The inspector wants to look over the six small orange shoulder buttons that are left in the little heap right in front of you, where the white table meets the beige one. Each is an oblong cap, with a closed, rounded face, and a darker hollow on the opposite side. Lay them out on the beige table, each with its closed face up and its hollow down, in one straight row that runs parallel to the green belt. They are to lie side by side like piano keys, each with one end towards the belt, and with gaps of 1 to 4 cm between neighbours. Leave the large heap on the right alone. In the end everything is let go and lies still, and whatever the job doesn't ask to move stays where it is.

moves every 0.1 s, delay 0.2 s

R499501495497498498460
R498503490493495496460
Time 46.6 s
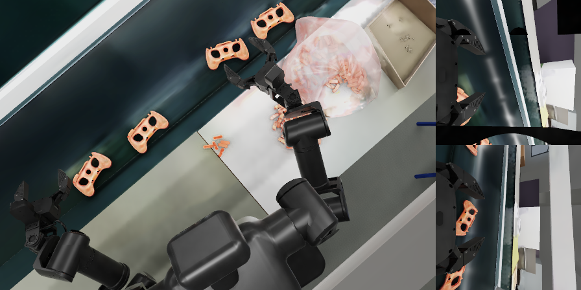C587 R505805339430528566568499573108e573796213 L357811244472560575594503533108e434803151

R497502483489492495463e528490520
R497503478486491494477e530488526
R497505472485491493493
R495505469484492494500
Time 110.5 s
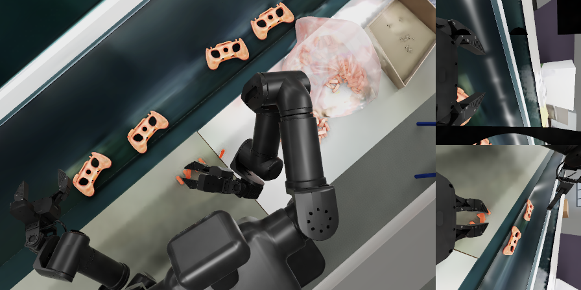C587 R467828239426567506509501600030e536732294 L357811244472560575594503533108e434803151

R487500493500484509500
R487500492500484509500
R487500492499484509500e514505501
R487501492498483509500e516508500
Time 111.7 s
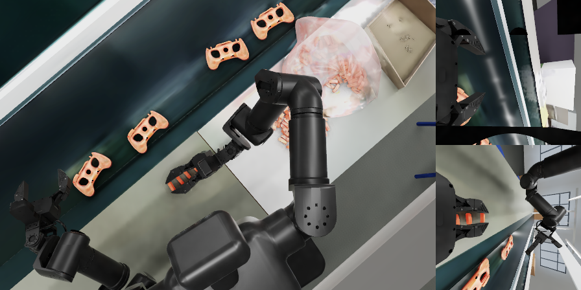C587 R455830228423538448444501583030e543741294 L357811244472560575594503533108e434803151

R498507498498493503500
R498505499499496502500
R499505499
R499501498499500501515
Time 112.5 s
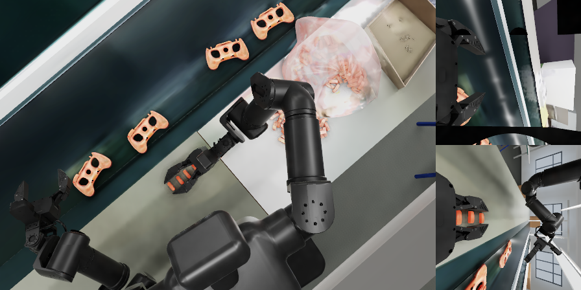C587 R454833228428533439436501577041e540748292 L357811244472560575594503533108e434803151

hold
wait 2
R499495500
R499491500
R501489501502503498500
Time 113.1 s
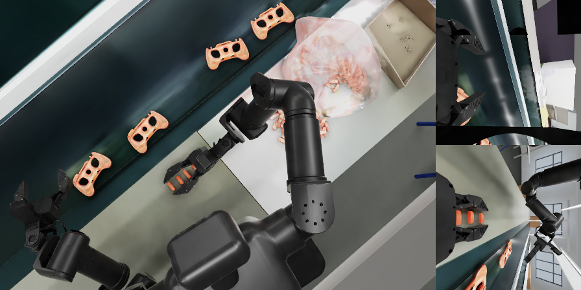C587 R454833227428533439436501577044e541747292 L357811244472560575594503533108e434803151

R503490503504506495500
R508491505506509491500
R511493509508511489500
R516494511508512488500
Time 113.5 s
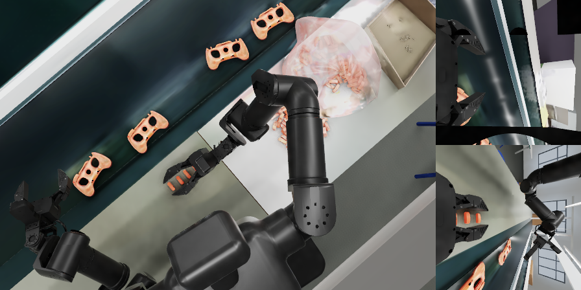C587 R455829228426541447442501582044e543739294 L357811244472560575594503533108e434803151

R519496513508512487500e522471503
R521498514507512486500e525475501
R519496515506513487500
R518496513505513487500
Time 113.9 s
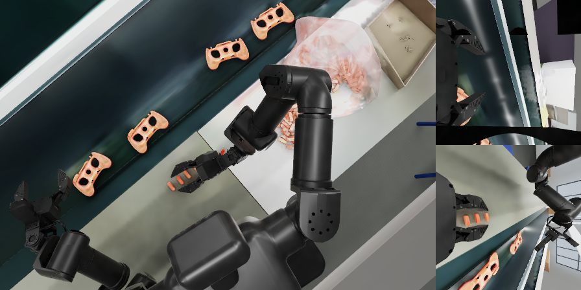C587 R462829234428560466458501591044e547727295 L357811244472560575594503533108e434803151

R520498513505513486500
R520499513504512486500e509485498
R520499512504511486500e509488498
R518497514503513487500
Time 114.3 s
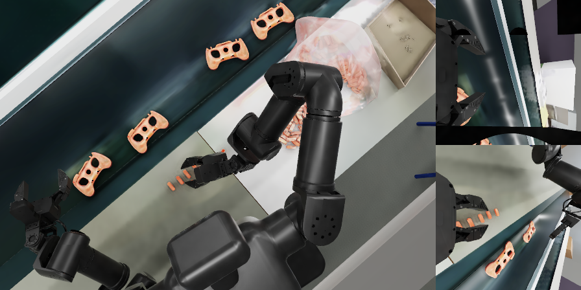C587 R471830240438576483475501597044e550718295 L357811244472560575594503533108e434803151

R518497513502512486500
R518499513502512486500
R517499514502512486500
R518500513501512486500
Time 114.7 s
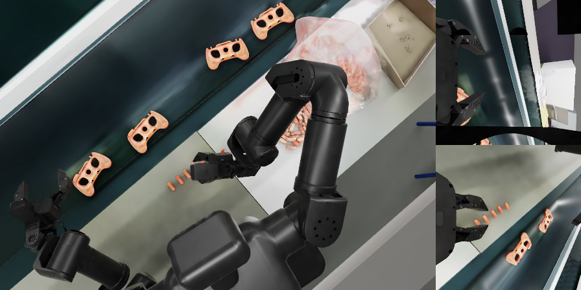C587 R479830246453588497495501600044e550713294 L357811244472560575594503533108e434803151

R517500514500511486500
R518501514499511486500
R515500515499511487500e497493498
R509500511500507492500e500498499
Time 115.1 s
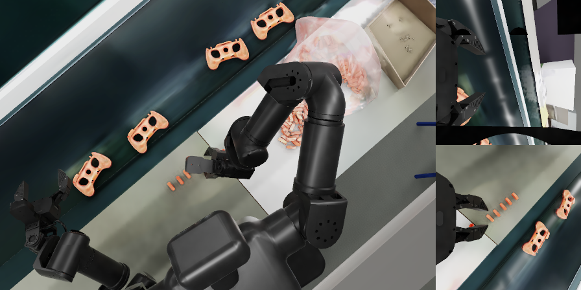C587 R488831250474596502512501599044e546708293 L357811244472560575594503533108e434803151

R506500509499507493500
R510502508498508491500
R506501509499507492500
R504500506500504495500
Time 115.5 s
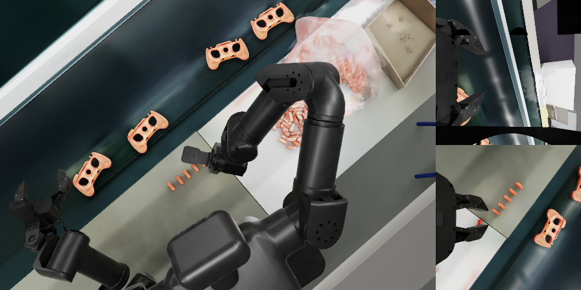C587 R493831254487599502524501597044e545705293 L357811244472560575594503533108e434803151

R504500505499505495500
R506501505498507492500
R504501506498508492500
R502501504498505495500
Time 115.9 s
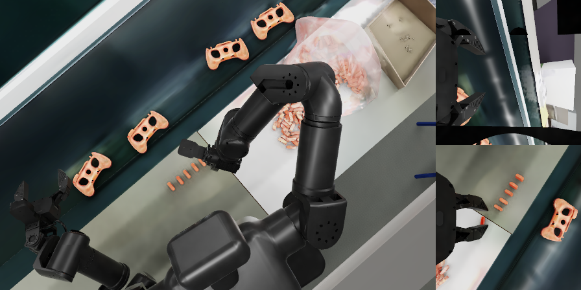C587 R495831255496600501531501595044e542704292 L357811244472560575594503533108e434803151

R503501503498505494500
R504502503497507492500
R501502503498504495500
R500501501
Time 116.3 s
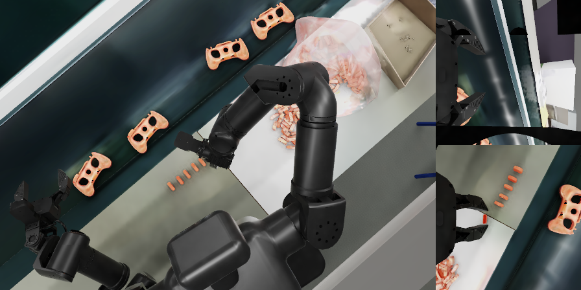C587 R497831257505600497540500592044e539703292 L357811244472560575594503533108e434803151

hold
hold
hold
R501504500
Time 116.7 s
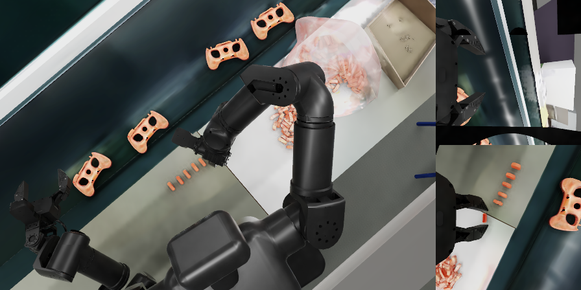C587 R497832257508600496542500591044e537703291 L357811244472560575594503533108e434803151

R502506500
R501505500
R501506500
R501508501
R501506501
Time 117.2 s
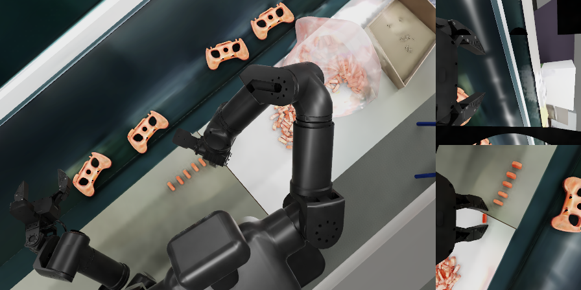C587 R497833257508600496541500591044e537704292 L357811244472560575594503533108e434803151

R501505501
R500505501
R501504500
R501503500
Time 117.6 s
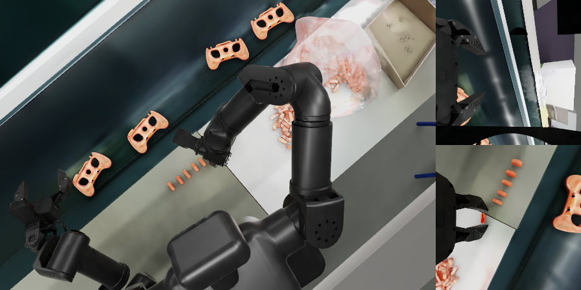C587 R497835257508600496541500591044e536706292 L357811244472560575594503533108e434803151

R500502501501500500481
R500501501501500500481
R501501501500500500485
R501501500500500500493
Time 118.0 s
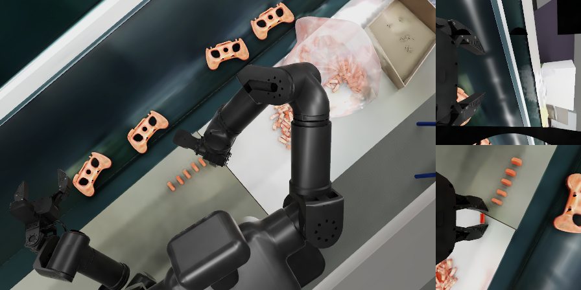C587 R497836257508600496541500591031e535706292 L357811244472560575594503533108e434803151

R501501500500501500495
R501501500500501500495
R500497501501498503495
R498494501502495506505
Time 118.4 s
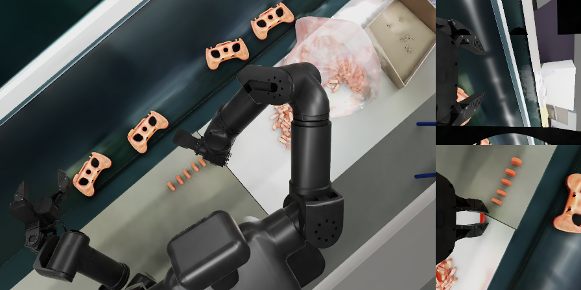C587 R497836257508600496542500591030e536706292 L357811244472560575594503533108e434803151

R494490500504491510500
R490488499505488513500
R487487497504488514500
R484486497503488514500
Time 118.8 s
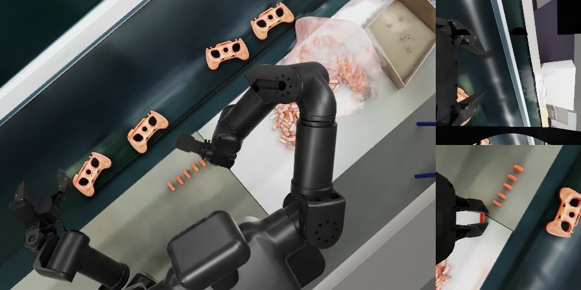C587 R495834257497600501532500595030e540705292 L357811244472560575594503533108e434803151

R482491497503488515500
R482495498503488515500
R484498496501488514500
R484499496500488514500e527516502
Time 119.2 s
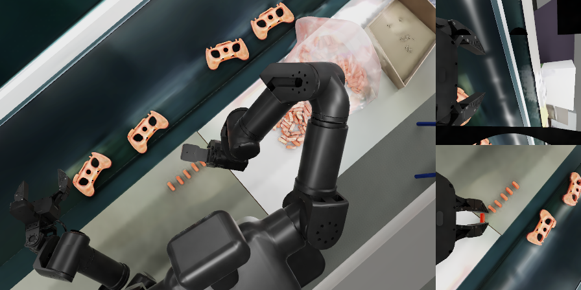C587 R487829257475597504514499599030e549705292 L357811244472560575594503533108e434803151

R485500497499489515500e530518501
R485501496499489514500
R485501497498489514500
R484500498498488514500e525518498
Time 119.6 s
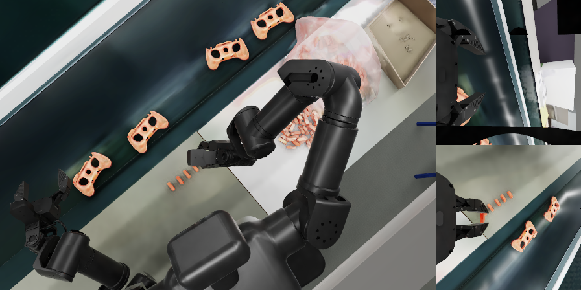C587 R480828255455589498495500600030e559710293 L357811244472560575594503533108e434803151

R485501499497489514500
R484501499496489514500
R485503499496489514500
R484503500496489514500
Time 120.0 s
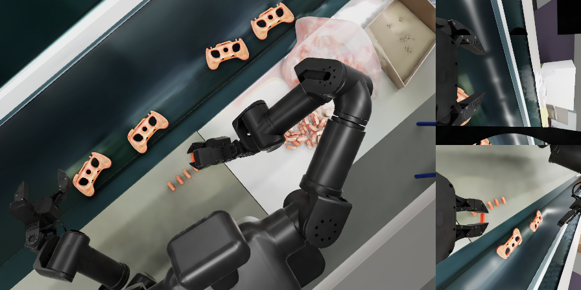C587 R472827253438577485476500597030e567717292 L357811244472560575594503533108e434803151

R485504499495489513500
R483503500494488513500
R484504499493488513500e493530501
R485504499493488513500e489533501
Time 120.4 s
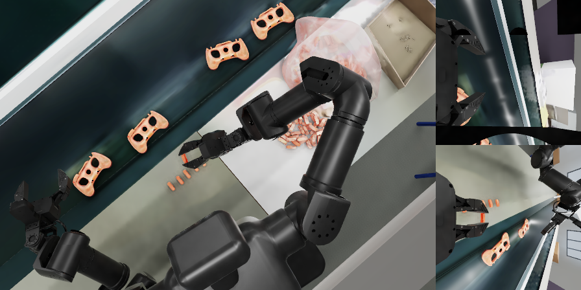C587 R464827251428560465457501590030e567727293 L357811244472560575594503533108e434803151

R489508499493489511500
R492511500494491509500
R494511500495493507500
R497507500498496504500
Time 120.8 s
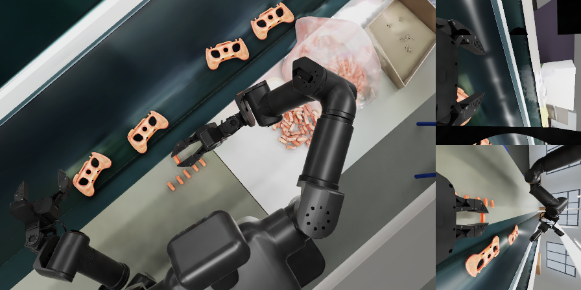C587 R459829251426543448443501582030e563738293 L357811244472560575594503533108e434803151

R497506500498497503500
R498505499497496504500
R497508500496496505500
R498508501498498503500
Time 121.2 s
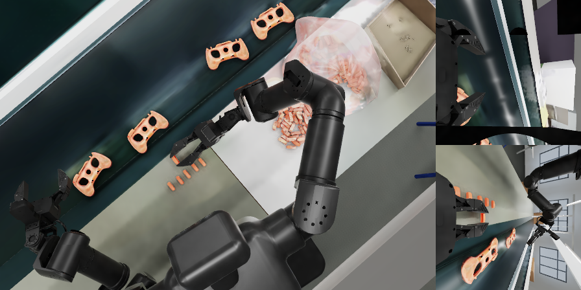C587 R459831250427537442438500578030e559744292 L357811244472560575594503533108e434803151

R499507501
R499502500500500500515
R499500500500500500515
R499500500500500500512
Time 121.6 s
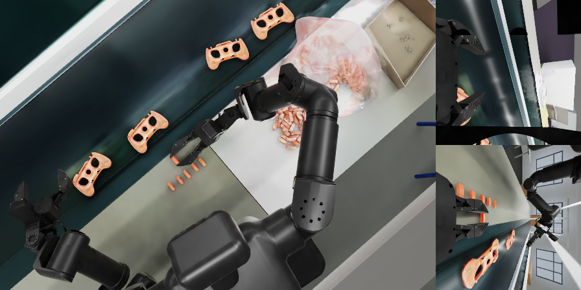C587 R458833250428534439436500577032e556750291 L357811244472560575594503533108e434803151

R500500501500500500505
hold
hold
hold
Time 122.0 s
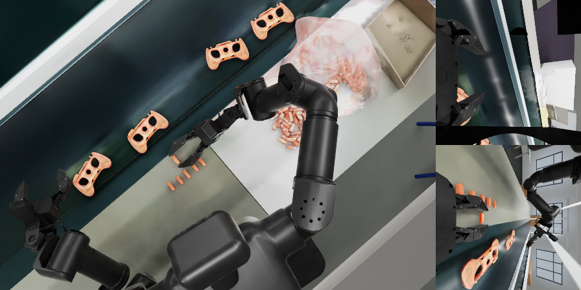C587 R458833250428534439436500577043e556749291 L357811244472560575594503533108e434803151

hold
R500496500504500496500
R499492500507500491500
R499491500511499487500
R498492501513500486500
R498493500514500486500
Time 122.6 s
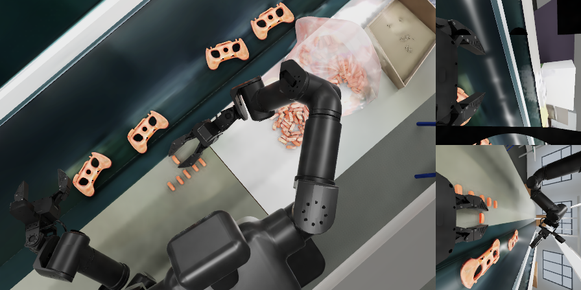C587 R458833250433547443436502577044e556740293 L357811244472560575594503533108e434803151

R499495499514499485500
R498495498513499485500e484466502
R498496499513499485500e479470500
R497496498513499486500
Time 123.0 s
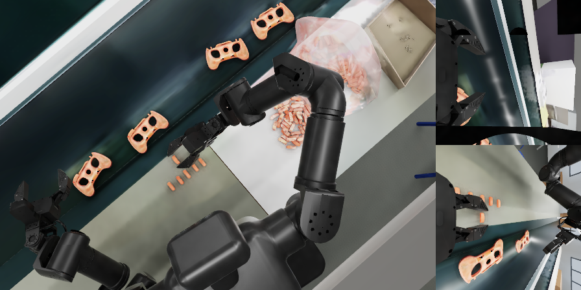C587 R459833251446571455437502578044e550724295 L357811244472560575594503533108e434803151

R496496497514498486500
R497498498514498485500
R496498498514498485500
R497499499514498485500
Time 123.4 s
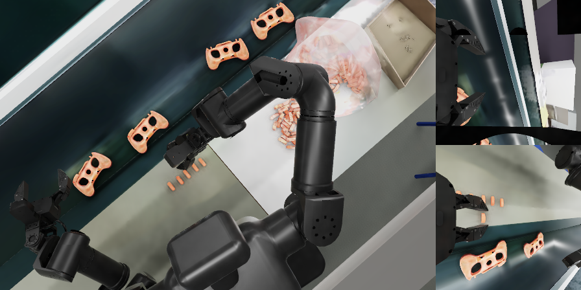C587 R458833251462587468438502578044e539714294 L357811244472560575594503533108e434803151

R496500500514498486500e452489482
R496503501514499486500e455498482
R495505498512500486500
R496504497507499491500
